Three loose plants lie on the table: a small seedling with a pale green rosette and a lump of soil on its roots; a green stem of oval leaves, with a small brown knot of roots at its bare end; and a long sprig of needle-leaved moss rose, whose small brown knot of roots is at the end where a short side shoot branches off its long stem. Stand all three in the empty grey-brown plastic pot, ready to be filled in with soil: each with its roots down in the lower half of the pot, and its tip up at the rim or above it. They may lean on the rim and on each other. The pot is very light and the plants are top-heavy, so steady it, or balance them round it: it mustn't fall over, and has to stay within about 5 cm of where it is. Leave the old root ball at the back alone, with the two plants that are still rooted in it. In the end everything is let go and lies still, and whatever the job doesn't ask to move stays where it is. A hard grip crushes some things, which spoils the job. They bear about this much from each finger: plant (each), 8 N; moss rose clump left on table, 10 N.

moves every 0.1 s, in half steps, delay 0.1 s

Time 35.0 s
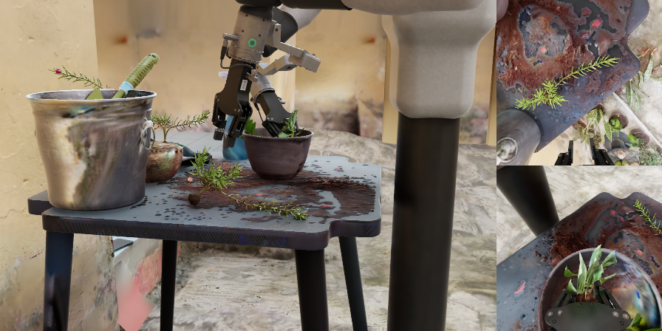C512 R524559609539571442416503446031e549464685 L489544517476597509552521417027e566479458

L524530517495534494500
R499492509 L525532520495536494500e485494504
R494484515 L523530519493536495500e483490503
R491466526500504500500 L522526513491538496500
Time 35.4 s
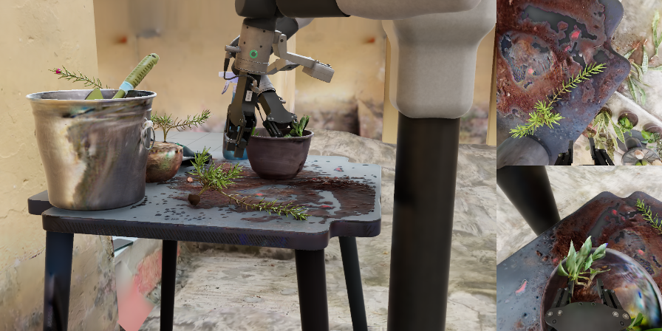C512 R524558610539572443416503446039e550463686 L494551521482598510528515405027e564480459

R491452533500506500500 L523526516493538495500
R495442538500512500500 L522528521493534495500
R503436537502518501500 L522528518493532495500
R503452527502514501500 L515518513497524498500e485492504
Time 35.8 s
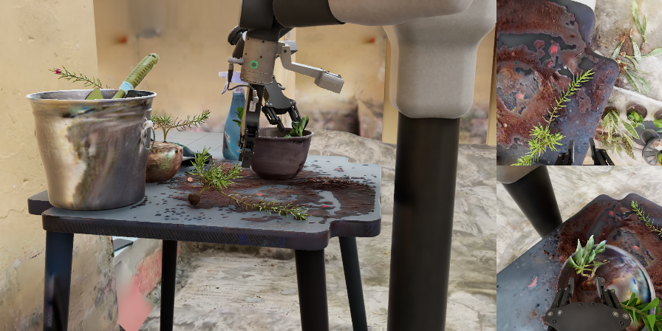C512 R524550616537572441413504451039e556459690 L498555523487599509506509401027e562480460

R502450528500516500500 L513518512497522498500e483488503
R503444534500520500500 L516520509492528497500
R501452530500516503500 L513516512495524497500
R496454534502520501500 L514518515498524496500
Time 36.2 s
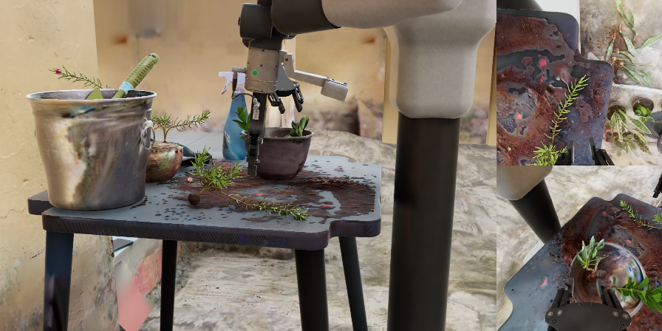C512 R524539623529573437407504462039e568455698 L502559526491599507487506401027e558480461

R493452544503526500500 L517522514495530497500
R491462537500522500500 L517518514497522498500e481494506
R488464538499522502500 L518520516495524497500e477490508
R485464548502528501500 L518522513492532497500
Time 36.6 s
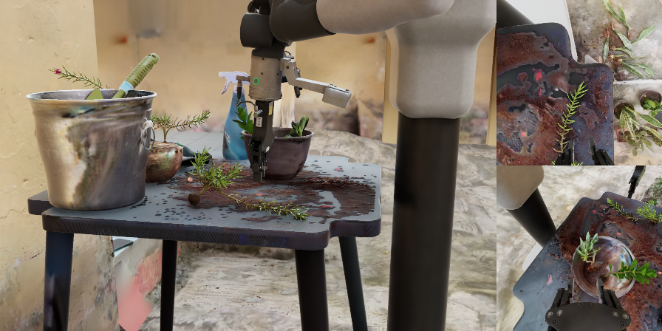C512 R523532630521573435403505475039e578454701 L505563528494600506471504404027e556481463

R487474535502520501500 L515516513497522498500
R487476528502518501500 L513516512498520496500
R487474532502520501500 L515518510495524497500e480496510
R484472536500522503500 L518520513496522495500e477492511
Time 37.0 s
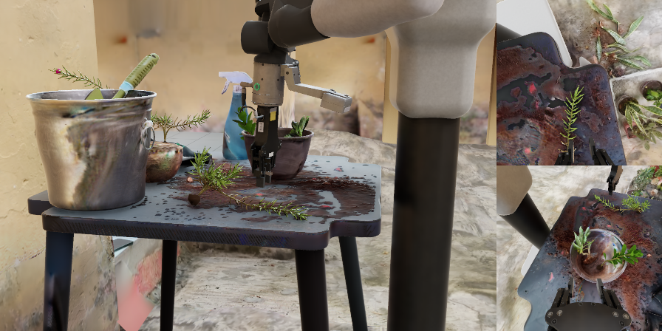C512 R521527638510574434401507492039e587455704 L508567530497600503453501412027e553482465

R490482520500512503500 L508510506497514498500
R494486515502510501500 L505508506498510499500
R493486517500510500500 L507508507498512499500
R492486519500510500500 L510510507498512499500e485490507
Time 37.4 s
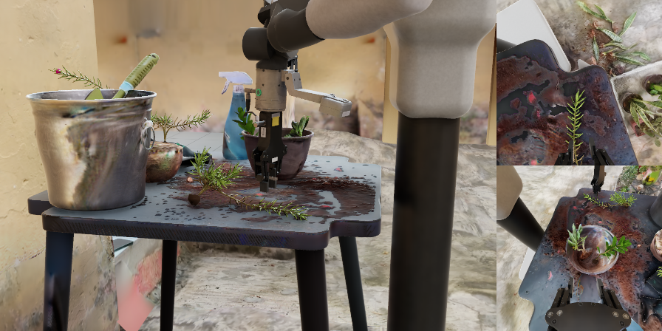C512 R520524642505574433400506500039e592456704 L509568531498600502446500416027e550481466

R492488514502510501500 L509510504498510499500e484484506
R493490510502508501500 L503504502498508499500
R494490508500506503500 L502504504498506499500
R495492511500506503500 L504506505498506499500
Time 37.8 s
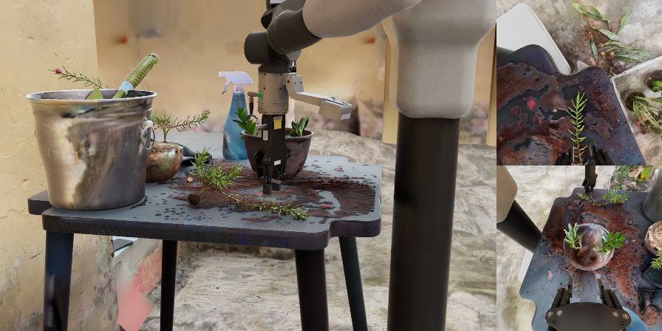C512 R519522645501575434400507506039e595456705 L511570532499600501441500420027e548479467

R495492511 L505506503498508499500
R496492509500506500500 L505504503498508499500e484480506
R495494507 L505504503e482474504
R498496503
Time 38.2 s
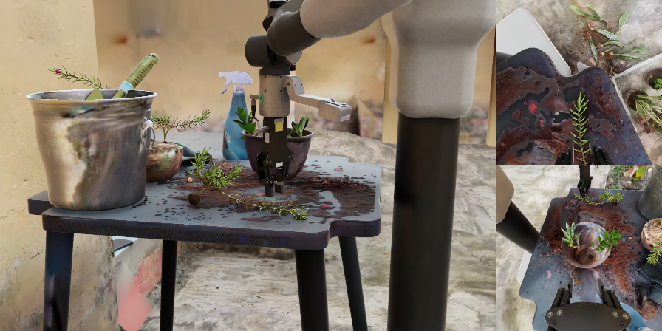C512 R518521647498575434401507510039e596457705 L512571533500600500437500422027e546478468

R497496500
R497496500
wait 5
L501506498
L501512498500498500500
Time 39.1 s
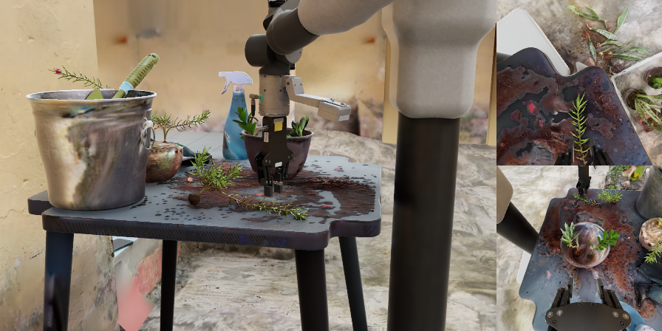C512 R518521647498575434401506510039e597457705 L511571533499600500437499422027e545477468

L504514498
L506514499501498498500
L506516499e490484503
L505514496500496500500e488480504
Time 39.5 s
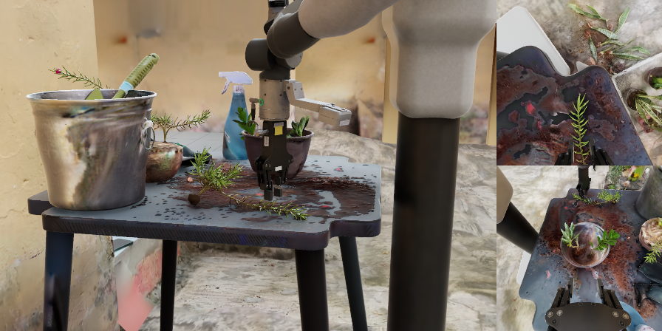C512 R518521647498575434401506510039e597457705 L512574533500600501438500422027e545477469

L499510494
L500512497
L501512498
L504514498
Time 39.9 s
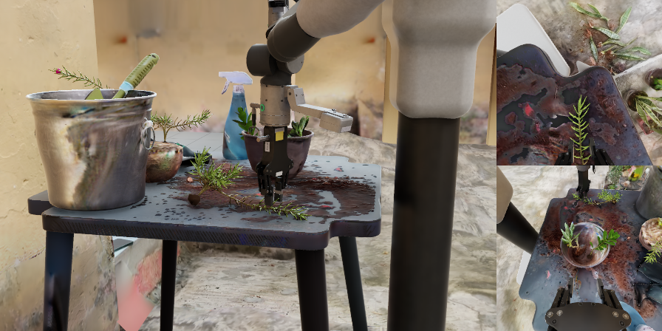C512 R518521647498575434401506510039e597457705 L512576533499600500439500421027e544475469

L504516498e488492506
L504514498e487488508
L498510496
L497512498
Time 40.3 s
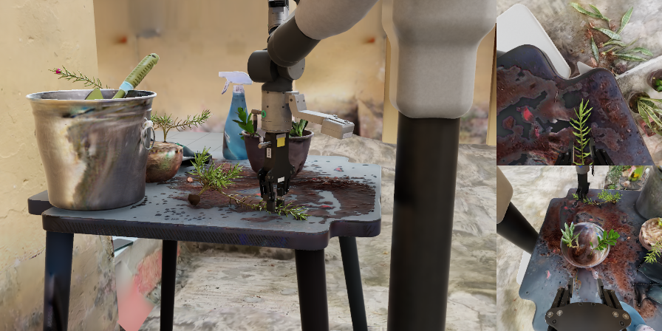C512 R518521647498575434401506510039e597457705 L512579533499600500439500421027e542475470

L501512498
L504514498
L503516500
L503514500e489492509
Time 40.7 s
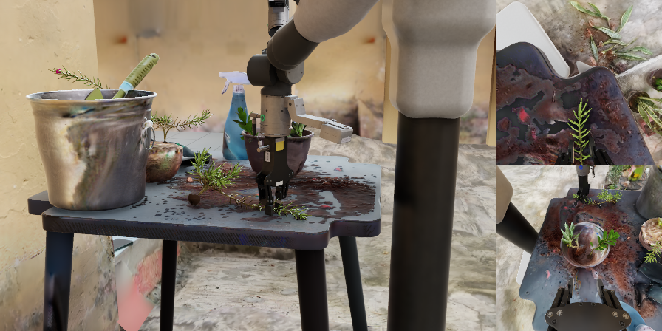C512 R518521647498575434401506510039e597457705 L512581533499600500439500421027e542475471

L500500500
L500500500
L503506500
L503504500
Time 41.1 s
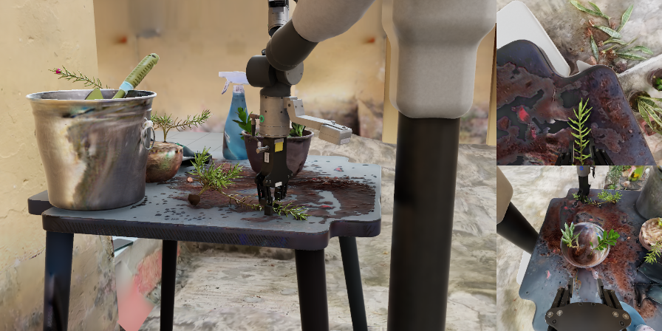C512 R518521647498575434401506510039e597457705 L511581533499600501439500421026e541474471

L502500497
L502498497
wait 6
L500500500502500501495
L500500500502500501495
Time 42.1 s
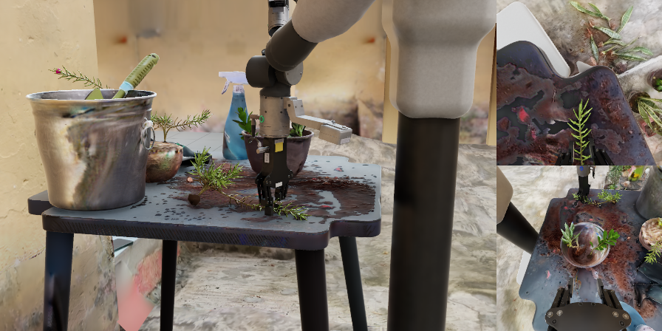C512 R518521647498575434401506510039e597457705 L511581533499600500439500421026e541475471

L502500501500500500495
L502502501500500500495
L500502503500500500495
L500502500500500500495
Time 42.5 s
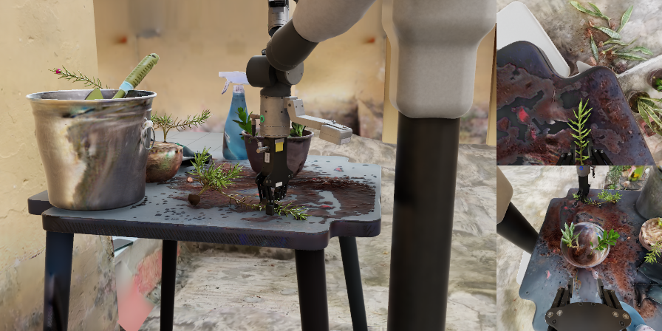C512 R518521647498575434401506510039e597457705 L512581533499600501439500421018e541475471

L500500500500500500495
L500500500500500500495
L500500500500500500495
hold
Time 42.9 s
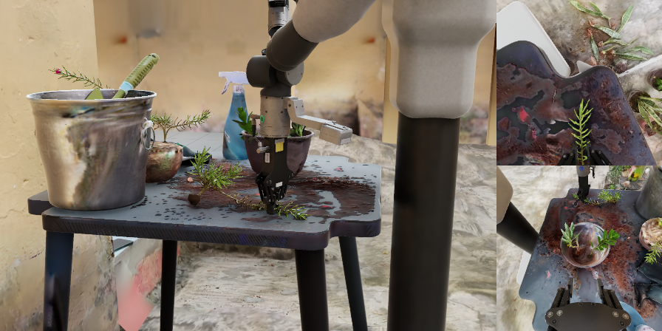C512 R518521647498575434401506510039e597457705 L512581533499600501439500421013e541475471

hold
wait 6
L501480508503496500500
L503460517504494498500
L499428536510488497500
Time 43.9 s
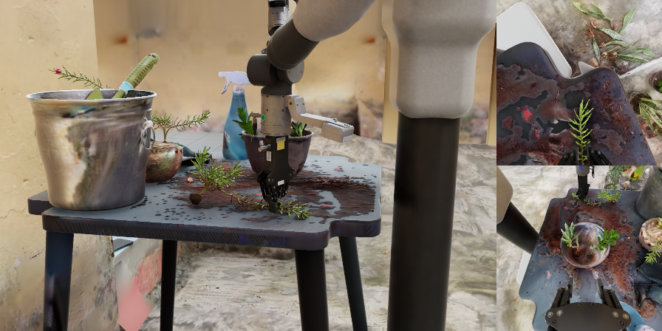C512 R518521647498575434401506510039e597457705 L513579534500600501441501420013e541474471

L500410549513484495500
L500406562518478496500
L500410569518474496500
L503414571519474494500
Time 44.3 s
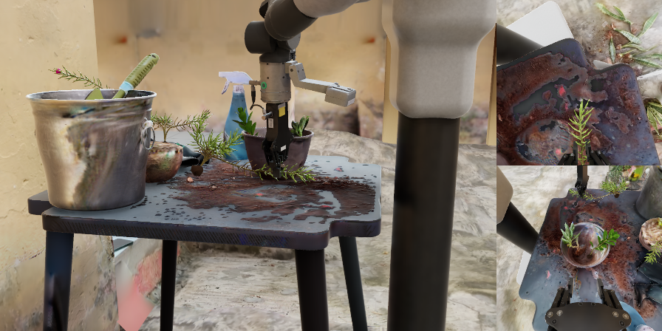C512 R518521647498575434401506510039e597457705 L515562545505599512453513413013e541469469

L504416574519474494500
L505418575519474494500
L504420577520474492500
L506426578520474492500
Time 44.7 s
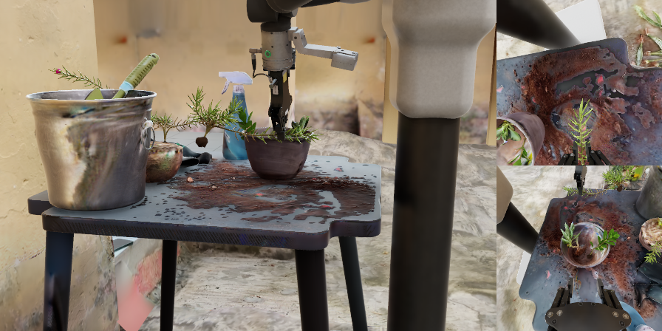C512 R518521647498575434401506510039e597457705 L517544562508595529476530408013e540464470

L507432576520474492500
L510440576520474492500
L510448576520472492500
L511456574519474491500
